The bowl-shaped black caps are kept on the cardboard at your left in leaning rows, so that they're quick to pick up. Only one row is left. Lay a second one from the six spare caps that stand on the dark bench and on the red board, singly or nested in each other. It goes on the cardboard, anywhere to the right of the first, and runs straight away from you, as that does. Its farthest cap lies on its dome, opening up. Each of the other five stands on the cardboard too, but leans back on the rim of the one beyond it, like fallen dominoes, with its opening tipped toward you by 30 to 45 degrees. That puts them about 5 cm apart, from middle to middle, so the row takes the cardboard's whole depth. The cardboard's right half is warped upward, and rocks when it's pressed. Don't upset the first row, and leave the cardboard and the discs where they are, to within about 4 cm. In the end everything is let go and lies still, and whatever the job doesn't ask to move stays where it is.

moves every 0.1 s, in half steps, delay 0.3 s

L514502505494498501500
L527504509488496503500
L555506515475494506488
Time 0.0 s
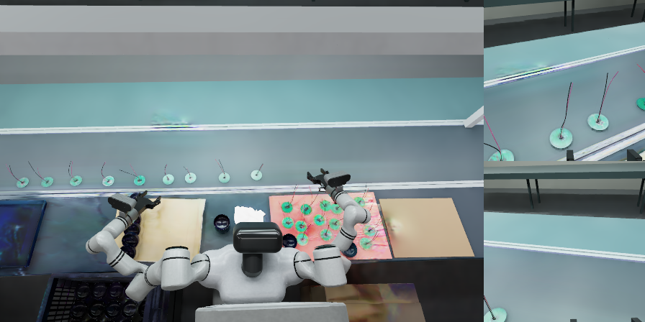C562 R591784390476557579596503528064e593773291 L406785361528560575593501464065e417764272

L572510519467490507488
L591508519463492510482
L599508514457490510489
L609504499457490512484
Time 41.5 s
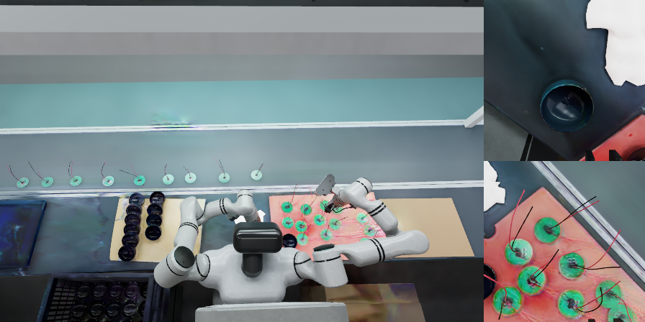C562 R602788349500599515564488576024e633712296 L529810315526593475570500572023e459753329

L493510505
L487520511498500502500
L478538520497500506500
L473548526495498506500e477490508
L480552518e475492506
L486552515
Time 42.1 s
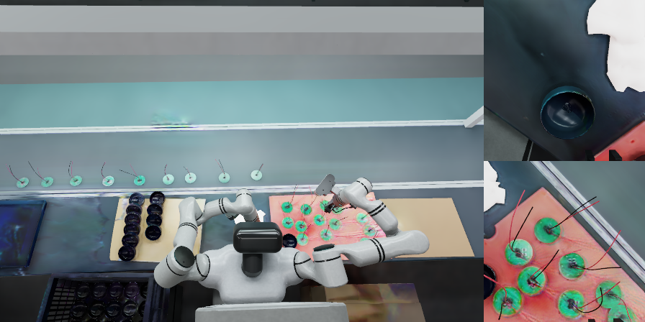C562 R602788349500599515564488576024e633712295 L527813317525593474570502571023e458753329

L494542503
L498532500
L502516496498500500477e500496504
L502506498500500500477e501492506
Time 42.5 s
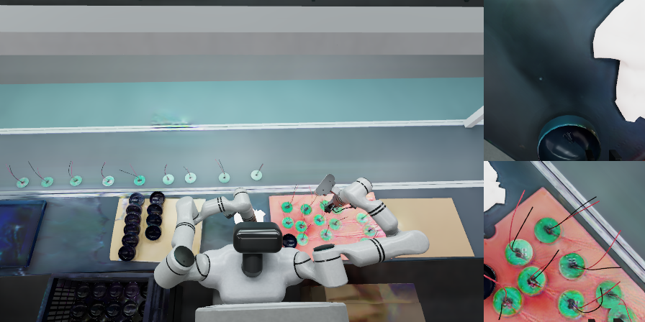C562 R602788349500599515564488576024e633712295 L524824320523593472569504572023e455753329

L502498502500500500487
hold
hold
hold
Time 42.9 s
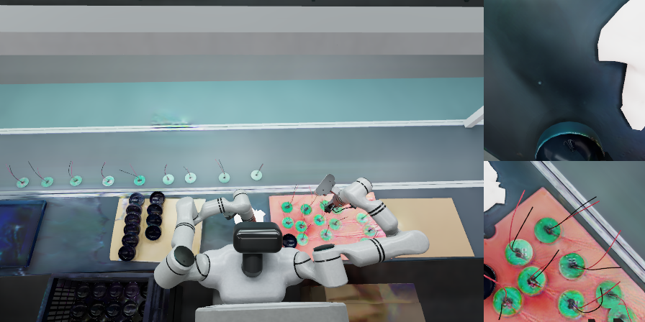C562 R602788349500599515564488576024e633712295 L524827320523593472569505572001e454753329

L498482500
L498464500
L500438502
L500422502
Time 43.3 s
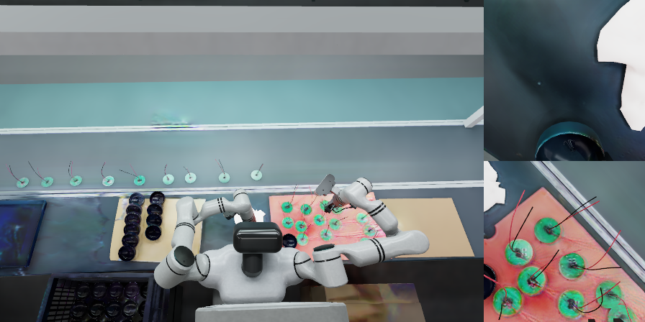C562 R602788349500599515564488576024e633712295 L524826320523593472569505572001e454752330

L500434502
L498452502e500466520
L498476502e499476514
L500492504
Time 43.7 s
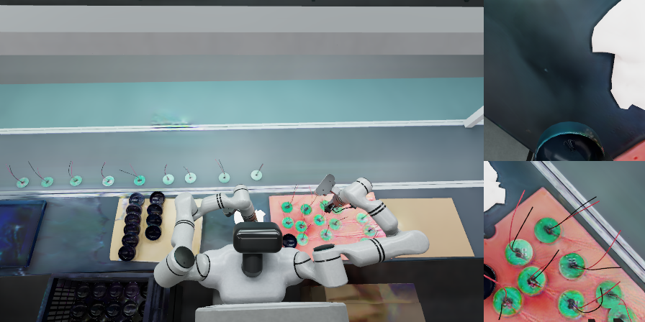C562 R602788349500599515564488576024e633712295 L524814320523593472569505572001e454748333

hold
hold
hold
L485498505502502500499
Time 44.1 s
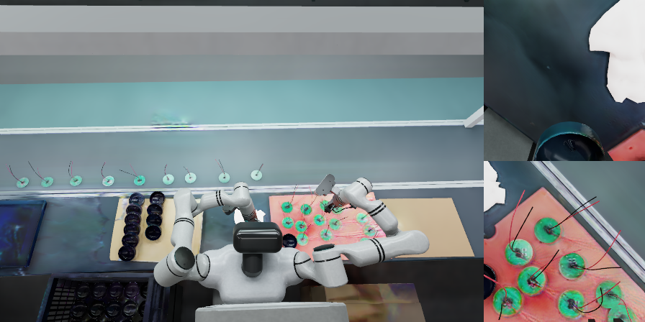C562 R602788349500599515564488576024e633712295 L523809320523593472569505572001e454744335

L469496509506502501499
L438494518510502501499
L417492526512504503499
L396492536514504503499
L386490537516504502499
L378494536518502504499
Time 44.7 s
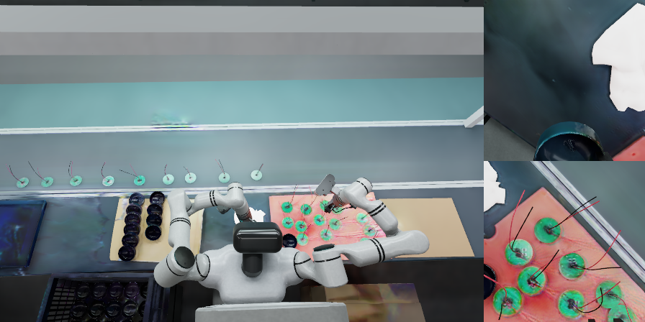C562 R602788349500599515564488576024e633712295 L515808322522594476571501570001e447743334

L378496534518502504499
L376498530516504504499e402496438
L375500528516502504499e405498424
L373504522516500504499
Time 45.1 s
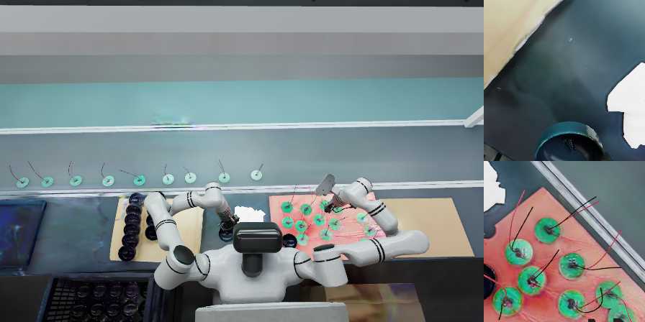C562 R602788349500599515564488576024e633712295 L494806329521597487574493566001e428740329

L374504518516502504499
L374502514516502504499
L373502508516500504499
L372502497516500504499
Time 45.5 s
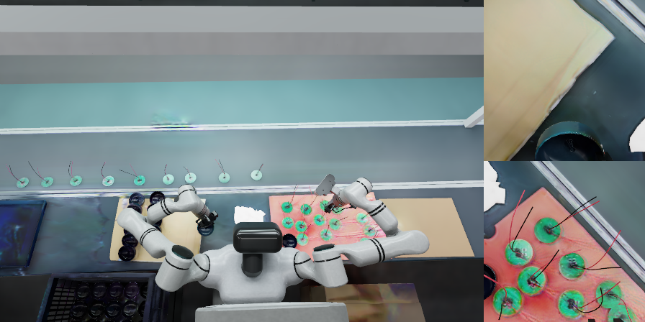C562 R602788349500599515564488576024e633712295 L470805335519598498578486562001e409738314

L372502489516502504499e463480362
L376504472518502504499e481484347
L382506458520502502499
L394506433522502502499
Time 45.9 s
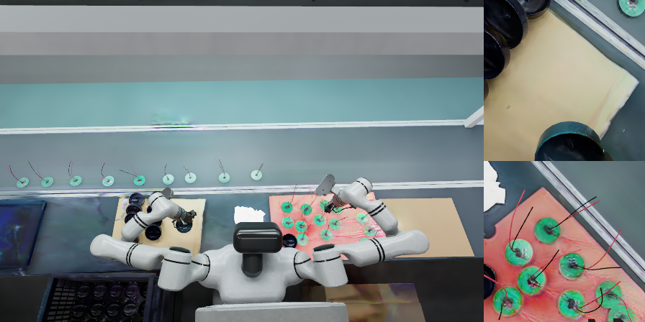C562 R602788349500599515564488576024e633712295 L445805337518598510581480555001e396732290

L404504416524502502499
L431506405520502502499
L451506409518498500499
L473504431512498499499
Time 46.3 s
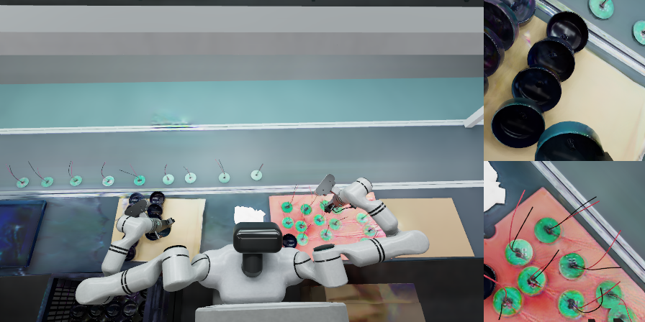C562 R602788349500599515564488576024e633712295 L422805329517595526585472545001e398729258

L483502452508496499499
L492500479
L497502492
hold
